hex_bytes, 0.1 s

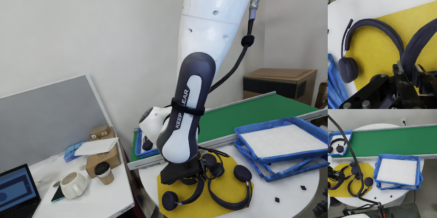R 25 496 394, 37 93 -2, -92 37 14, 17. Camera 599, -10 40 91, 97 24 0

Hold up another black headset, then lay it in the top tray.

79D6F679E8C37C9819FFF
